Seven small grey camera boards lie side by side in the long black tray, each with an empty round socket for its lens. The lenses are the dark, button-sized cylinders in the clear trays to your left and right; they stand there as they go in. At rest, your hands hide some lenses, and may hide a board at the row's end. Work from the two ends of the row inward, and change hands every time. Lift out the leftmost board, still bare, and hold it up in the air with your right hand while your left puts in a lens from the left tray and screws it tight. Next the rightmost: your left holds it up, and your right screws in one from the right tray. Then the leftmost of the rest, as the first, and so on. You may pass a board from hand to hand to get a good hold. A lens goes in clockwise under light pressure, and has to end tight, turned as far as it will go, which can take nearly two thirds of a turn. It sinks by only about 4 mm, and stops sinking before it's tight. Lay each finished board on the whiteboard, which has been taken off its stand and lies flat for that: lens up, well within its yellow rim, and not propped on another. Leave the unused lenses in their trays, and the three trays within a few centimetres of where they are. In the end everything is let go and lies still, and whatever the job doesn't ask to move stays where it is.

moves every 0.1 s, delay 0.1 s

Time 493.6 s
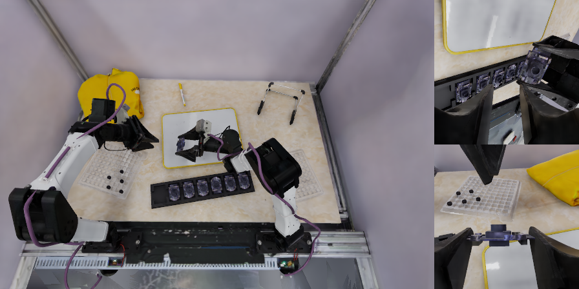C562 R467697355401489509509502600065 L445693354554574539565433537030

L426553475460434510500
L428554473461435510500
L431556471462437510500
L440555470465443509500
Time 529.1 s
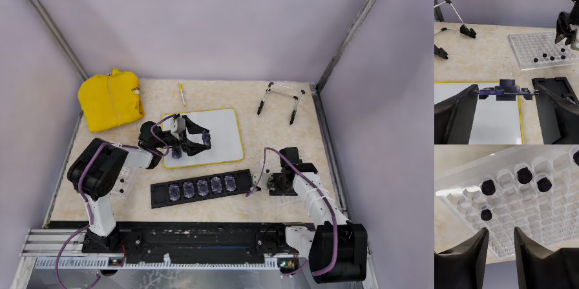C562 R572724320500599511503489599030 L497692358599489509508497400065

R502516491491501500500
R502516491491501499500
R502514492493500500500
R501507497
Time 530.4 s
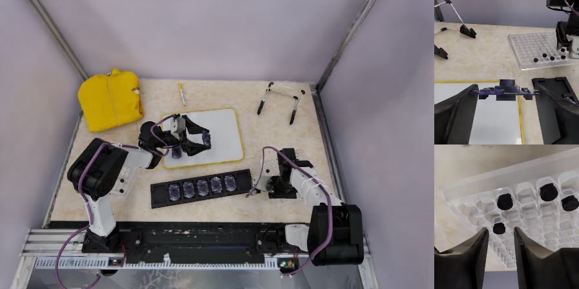C562 R572730317500600500502500600030 L497692358599489509508497400065

hold
hold
R500500499500500500470
R500500499500500500470
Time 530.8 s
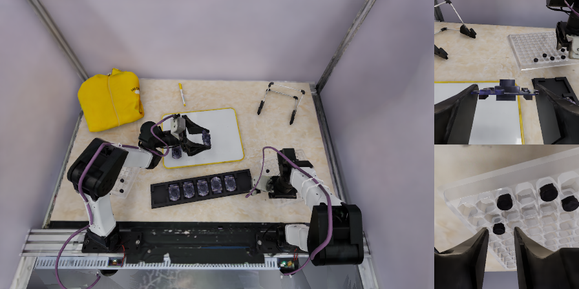C562 R572730317500600500502500600025 L497692358599489509508497400065

R500500500500500500482
R500499500500500500488
R500499501500500500488
R500499501500500500488
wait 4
R500496503502500500490
R500493504504500500490
R500486507509500500490
R500479509513500500490
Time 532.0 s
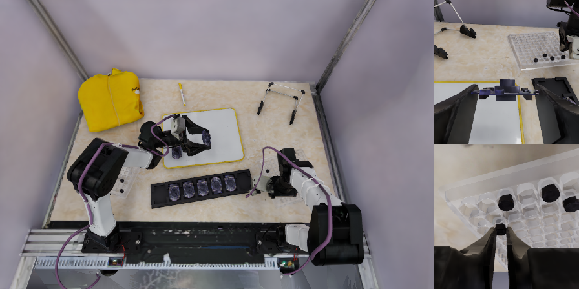C562 R572730317500600500502500600013 L497692358599489509508497400065

R498474511516500501490
R497473510515499501490
R488474510511496504490
R480473513509492506490
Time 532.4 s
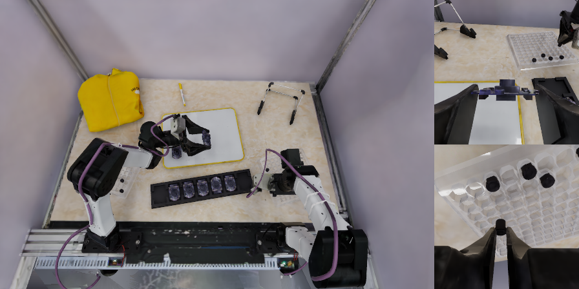C562 R572723320500599516502484599013 L497692358599489509508497400065

R465469521507487511490
R453466526506482514490
R442462530505477518490
R435462530503474520490
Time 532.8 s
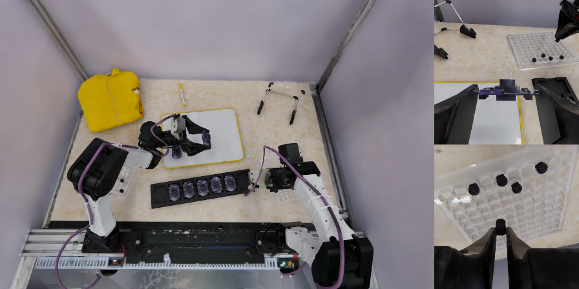C562 R564714327490597523492476597013 L497692358599489509508497400065

R429459531503471523490
R424456532503469524490
R422455533503468526490
R420454532503467526490
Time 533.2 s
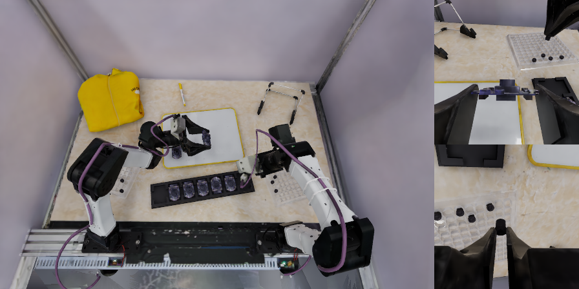C562 R545703339466592521472469591013 L497692358599489509508497400065

R422455529503467526490
R424456526503467525490
R430459521503470524490
R435463517503472522490
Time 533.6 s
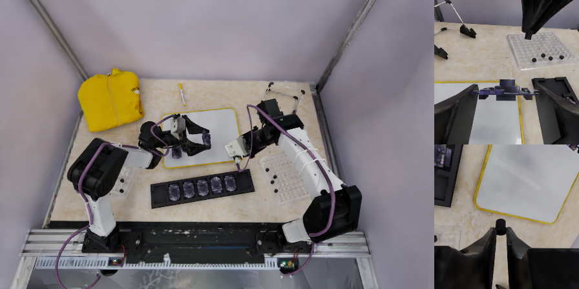C562 R525691352443582511454458578013 L497692358599489509508497400065

R443471509502475519490
R448478504503478516490
R459488497503482512490
R467495493503486509490
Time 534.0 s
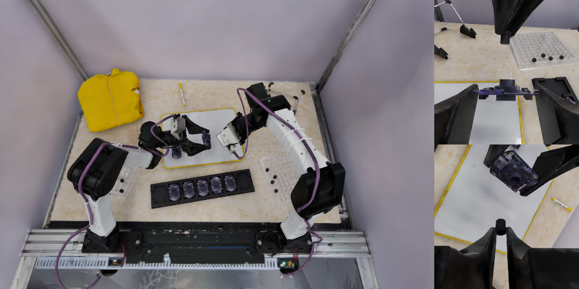C562 R510685359431572500445448565013 L497692358599489509508497400065

R474499492504490507490
R476500494504492507490
R479501495504494506490
R483501495502495505490
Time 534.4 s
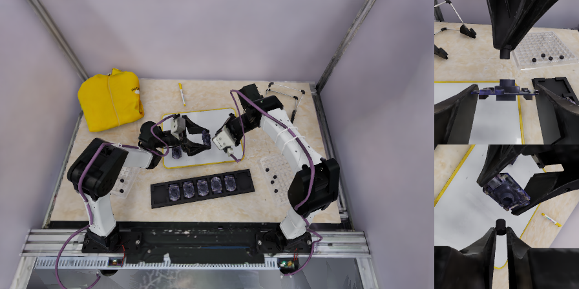C562 R504686358429570496441444559013 L497692358599489509508497400065

R486498496502496505490
R489497496501497505490
R490497495500497504490
R490497494499497504490
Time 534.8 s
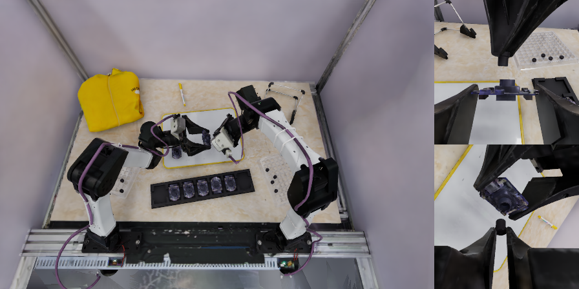C562 R503687359429570496441442556013 L497692358599489509508497400065

R491496494499497504490
R491496494499498504490
R492497494499498504490
R494498496500499503490
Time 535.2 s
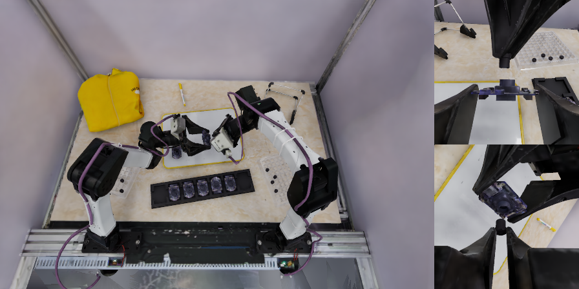C562 R502686358427569495441442556013 L497692358599489509508497400065

R497498497
R499497499
R500496500
R501496500
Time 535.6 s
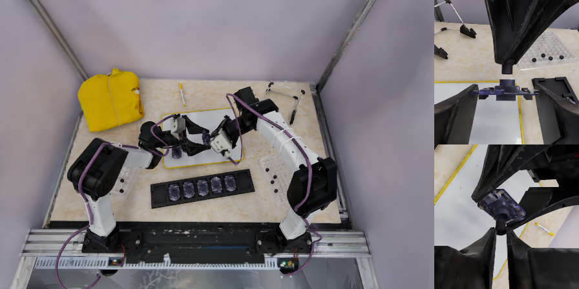C562 R500687358426567494441441555013 L497692358599489509508497400065

R501497499
R502497499
R502497499
R501497500
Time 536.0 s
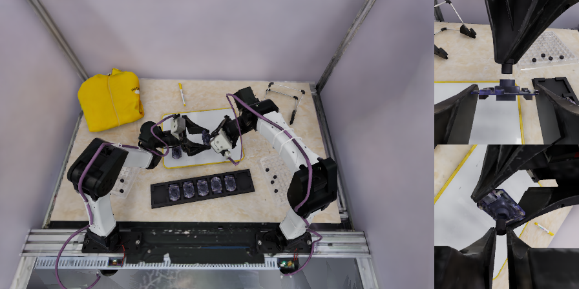C562 R500687357426567494442440555013 L497692358599489509508497400065

hold
hold
hold
hold
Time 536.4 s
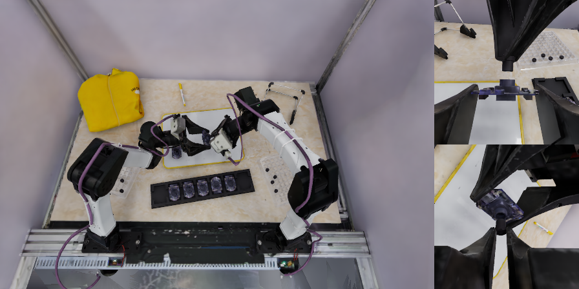C562 R500686357426567495442440555013 L497692358599489509508497400065

hold
R500501500
R498503500
R496504500
R494506500
R493508500
R494509500
R495509501
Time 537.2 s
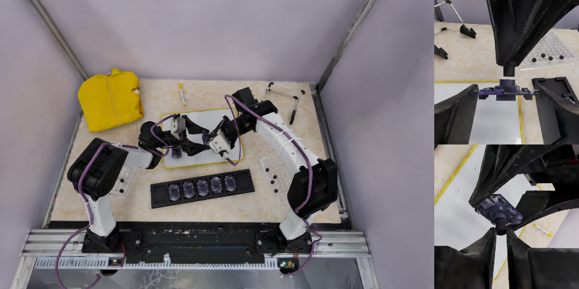C562 R499687357426567495442440555013 L497692358599489509508497400065

R495507501
R496505501
R497503501
R497503501
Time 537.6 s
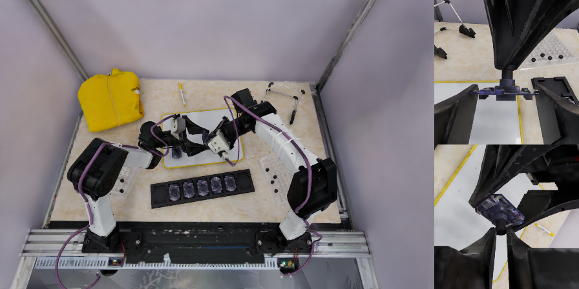C562 R498688357426567495442440556013 L497692358599490508508497400065

R496503501
R497503501
R497503501
R497503500
R498503500
R498503499
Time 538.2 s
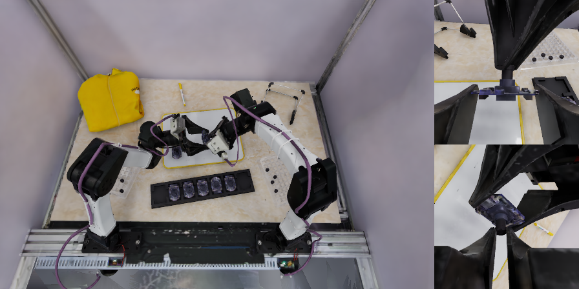C562 R498688357426567496442440555013 L497692358599490509508497400065

R499503499
R499502499
R499502499
R499502499
R499502499
R499502499
R499502499
R499502499
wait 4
R499501500495503499490
R498501500490507499490
R498500501482515498490
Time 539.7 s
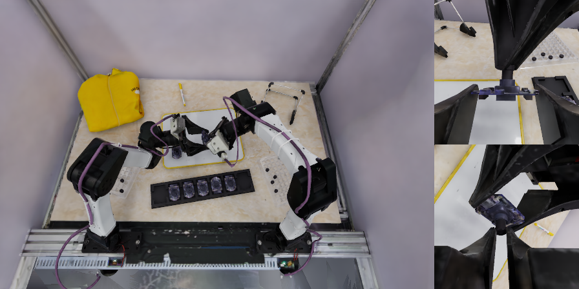C562 R498688357426567496443441556013 L497693358599490509508496400065

R497499501475521498490 L501497501
R497497502466529497490 L501495501
R496497502460535496490 L501495500
R496498503453541495490 L501495500
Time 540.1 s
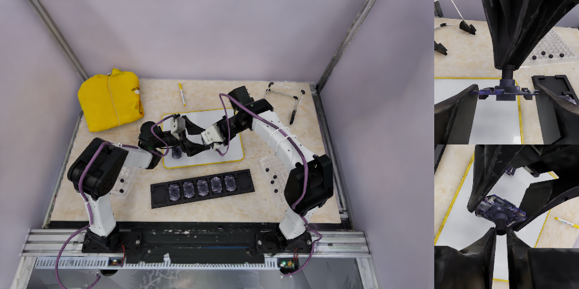C562 R498689358426568495455457578013 L496693359599491510509495401065

R497498503449545495490 L501495499
R498499503446548495490 L501495499
R498499503444550495490 L502495498
R499500502443551495490 L502495498
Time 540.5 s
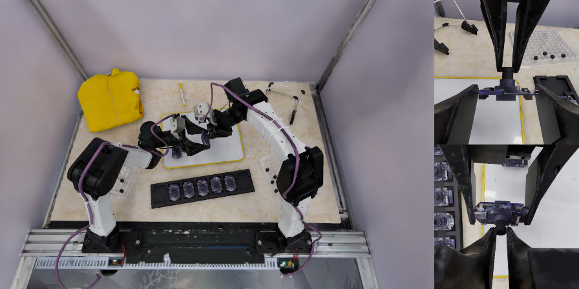C562 R497689359427569494492500600013 L496693359599491510510495401065

R499501502442551495490 L502495498
R500502502442551496490 L502495498
R500502502441551496490 L502495498
R500503502441552495490 L502495499
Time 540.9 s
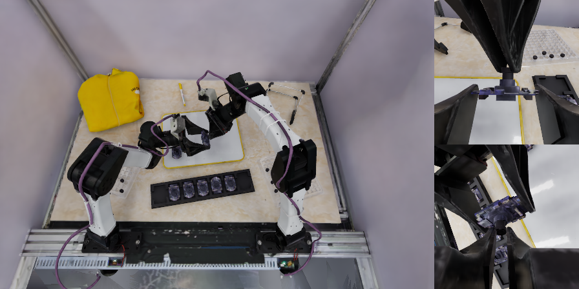C562 R497690360427568493538548579013 L496693359599491510509495401065

R500503502441551495490 L502495500
R501503502442551494490 L501495501
R501503502442551494490 L501495501
R502503502442551495490 L500496502
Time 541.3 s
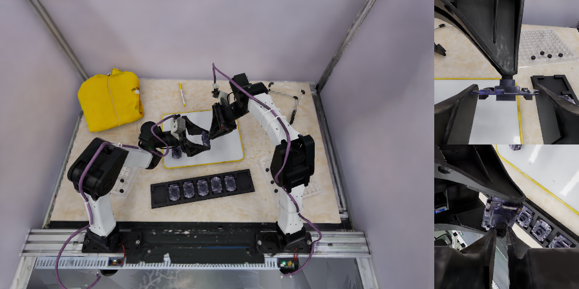C562 R498691360426567492565573519013 L497693358599490508508496400065

R501504502443551494490 L499497503
R501503502443551493490 L499496503
R501501501445550492490 L499495504
R500500501445550491490 L499494504502498499490
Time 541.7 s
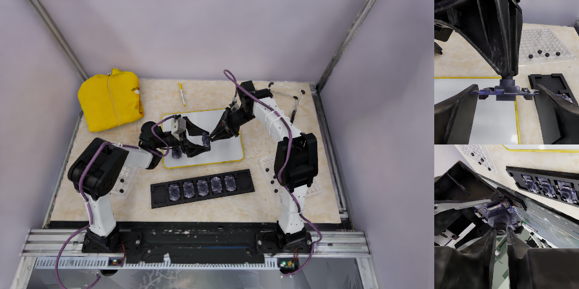C562 R499693359424564490559561448013 L497694357599491507507494400065

R500499500445551491490 L499493504503498499490
R500499500447549491490 L499494505503497499490
R500499500448546492490 L499494504503498499490
R500498500456539493490 L499494505503497499490
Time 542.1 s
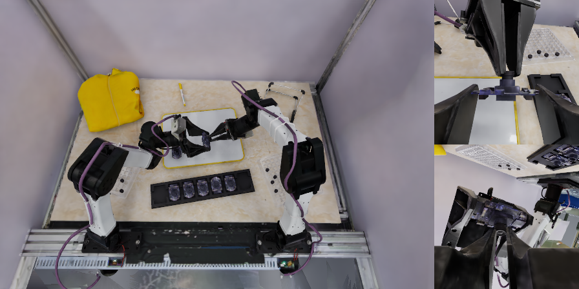C562 R499693358423564492528522407013 L497694357599491507507493400065

R500498501462533493490 L500494505503497499490
R500498501475523494490 L500494504503498499490
R500498501484515495490 L500495503503498499490
R501499500491509495490 L500496502
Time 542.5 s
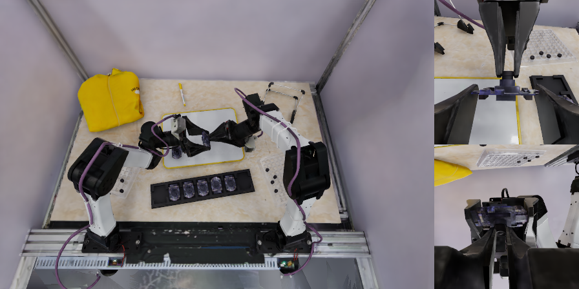C562 R498692358423563492502490400013 L497693358599491509508494401065

R501499499494506496490 L500496501
R501500499496505496490 L500496500
R501500498497504496490 L500496500
R501500498497503496490 L500496500
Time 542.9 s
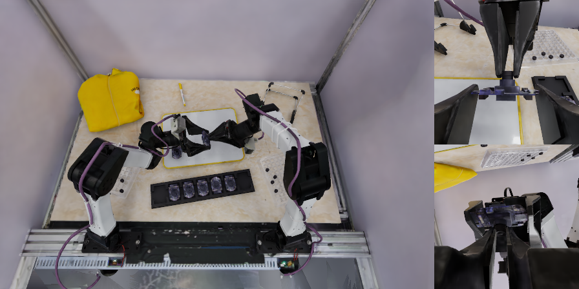C562 R498692358423563493498486401013 L497693359599491510509495401065

R501500498497503496490 L500496499
R501500498497503496490 L500497499
R501500498497503496490 L500497499
R501500498498503496490 L500497499
R501500498498503496490 L500497499
R501500498498502496490 L500497499
R501500498498502496490 L500497499501501500524
R501500498498502496490 L500497499501501500524
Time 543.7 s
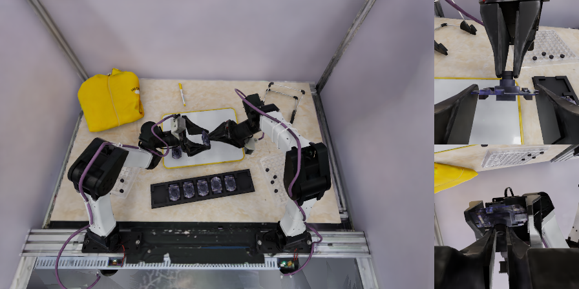C562 R498692358423563493497486401013 L497693359599490510510495401065

R501500498498502496490 L500497499501501500522
R506500502499504496490 L496508499496500502500
R511500506499505496490 L493520501491500505500
R510499504500504497490 L494524501490500505500
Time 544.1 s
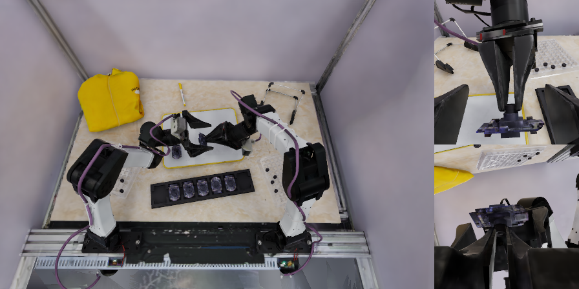C562 R496693356424564491498484401013 L499686358599485507508505400087

R508496503 L494523501490500505500
R506495502 L495522500490500505500
R503494500 L497520497491501504500
R502492499 L495517495493501503500
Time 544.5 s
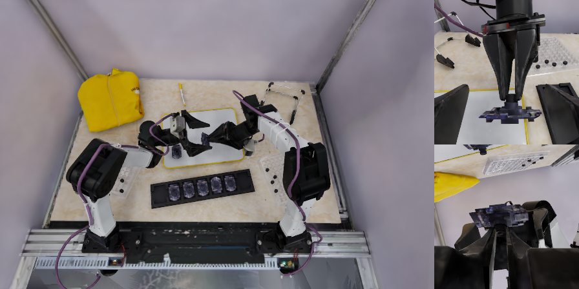C562 R498694357425566492495482402013 L498688359599487509509501400087

R502492499502498501490 L492512496496501502500
R504492500503497501490 L485508497
R506491502504496501490 L479505497
R506488503506496502490 L475503495499500500500
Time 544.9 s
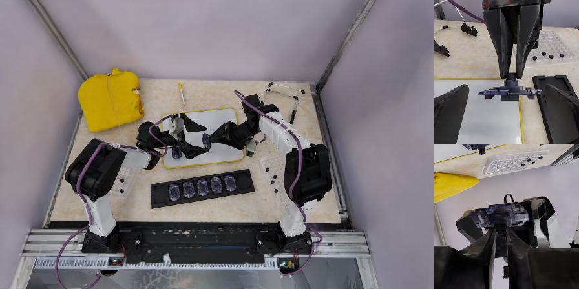C562 R499693357426566492495482402013 L494693358599491510510496401087

R506486504507495502490 L474498493
R504491505510490500490 L476496488497495502500
R501493506512485499490 L479494484494490505500
R497504508517475494490 L483495478488482510500
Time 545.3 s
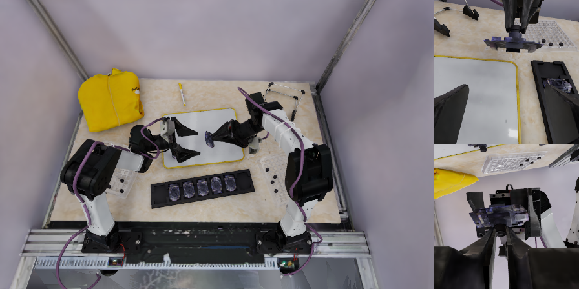C562 R501690357426567492498487401013 L486698356599495514513488402087

R495521509519467489490 L485501479483474514500
R494536508524456482490 L484516477474466519460
R492543504527448478490 L482530474466461524460
R490543500531440475490 L476541473460455528462
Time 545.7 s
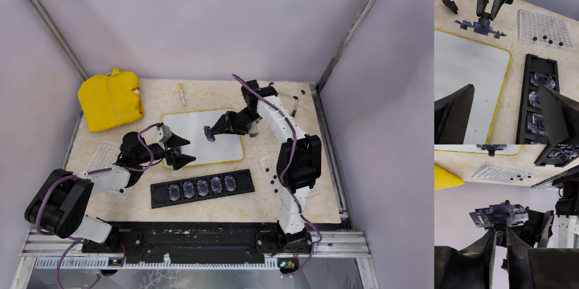C562 R501692364436576489524507403013 L482694347594509534535477409061

R492544498533436473490 L469548473455450530487
R496545498532436472490 L463553471453448532492
R500546499531438471490 L460549472454446532500
R503546500527444473490 L460539475459447530500
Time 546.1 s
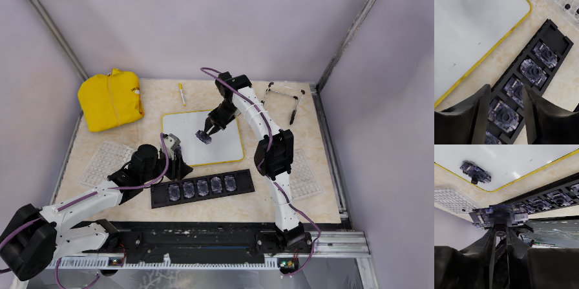C562 R494701366463592489575523438013 L477705335568551553573463443036

R505546502524449474490 L460533474463449528500
R506544505517460479490 L463533476468455525500
R505544508512470484490 L467530477473461523500
R505544509505481488490 L476521483482470516500
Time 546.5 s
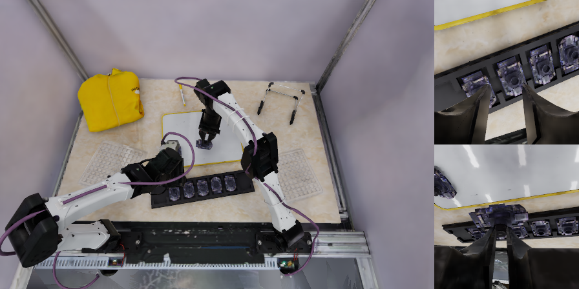C562 R494710364486599497597513481013 L469715327526585547596475491036

R505545508501488491490 L485512489489478511500
R502543506499492492490 L493503497496486506500
R500540504498494494490 L499498502500491503500
R499533502498495495490 L503495506503495501500
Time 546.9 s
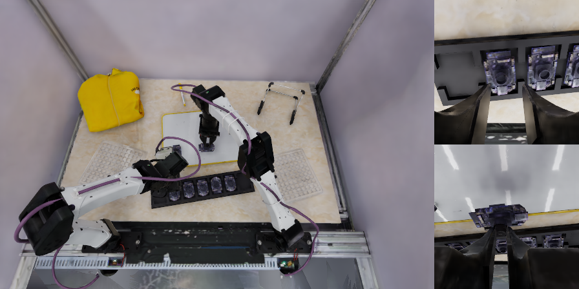C562 R496718365494600497599506490013 L463721321506593536598488513036

R498528502499495496490 L505494507504497500500
R498521502500495497490 L505494508504498500500
R498517503501495498490 L505494508504498500500
R498516503501495498490 L505494507504499500500
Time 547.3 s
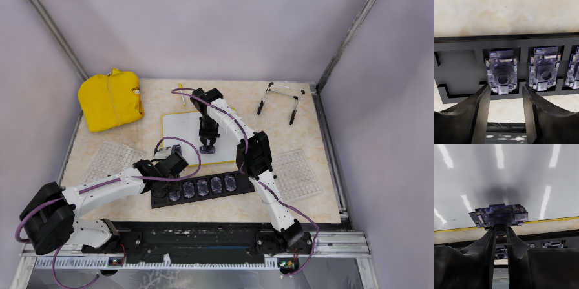C562 R496722365496600495599504490013 L463721321505593536598489516036

R498516502500495498490 L505495507504499500500
R498516501500496498490 L504496505
R498516501500496498490 L502498503
R498514501500496498490 L501499502
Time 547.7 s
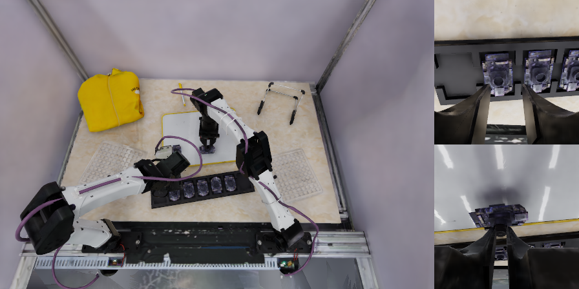C562 R496723365496600495600504491013 L464720323504592539598489516036

R498511500500497498490
R499505500
R499499501
R499496502
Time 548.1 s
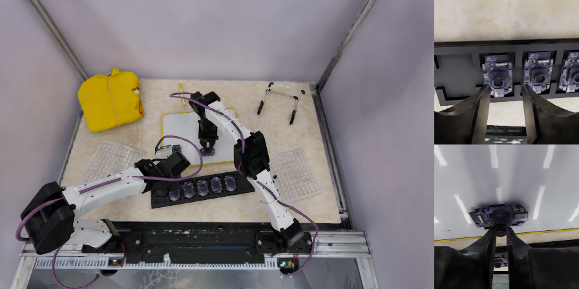C562 R496727365499600494600501495013 L464720323504592539598489516036

R499496502
R499496502
R499496502
R499496502
R499497501
hold
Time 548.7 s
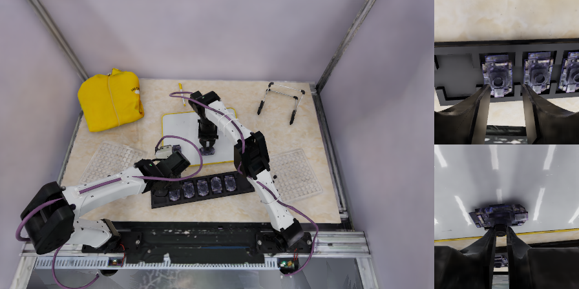C562 R495727366498600495600502495013 L464720323504592539598489516036

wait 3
R501501499 L500503499499500501500
L499505498
R501502499 L498511497497500503500
R501503498 L497516495495499505500
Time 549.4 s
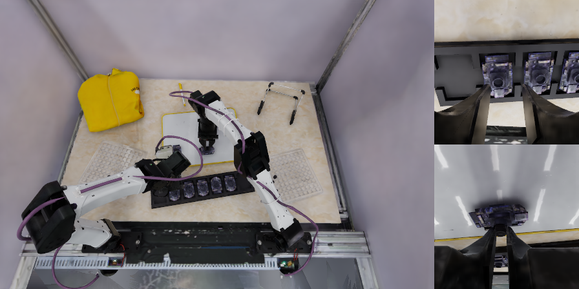C562 R495726366498600495600502495013 L464721323503592539598489516036

R501504498 L496519494494499506500
R501504498 L496520493494499506500
R501503498 L497515494496499504500
R501502498 L498511495497499503500
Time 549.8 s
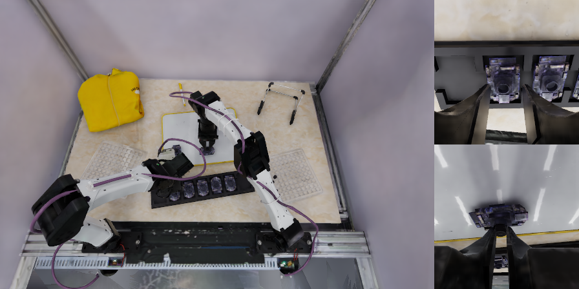C562 R495727366498600495600502495013 L463726322497594534599497517036

R501501498 L498507496
R501501498 L498504497
R501501499 L499502498
R501501498 L499502498
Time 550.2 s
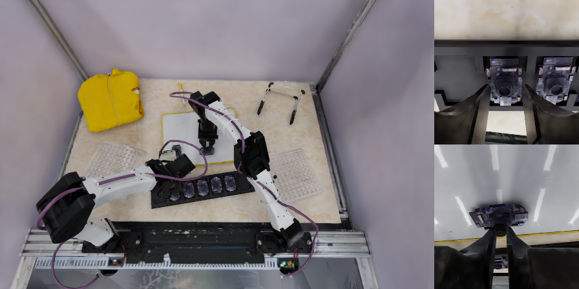C562 R495727366498600495600502495013 L463728321496595532599499517036

R501501498 L499502498
L498502498
L498502498
L498502498
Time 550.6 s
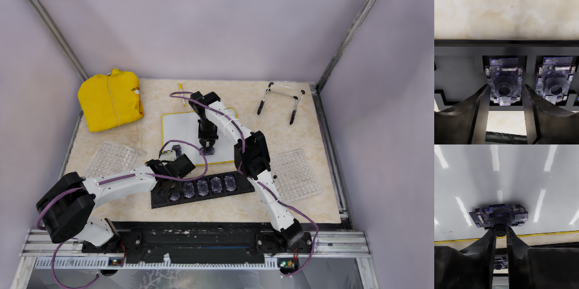C562 R495727366498600496600502495013 L463728321496595532598498517036

L498502498
L498502498
L498502498
L498502498
L498502499
R500501500499500499528 L498502499499500501464
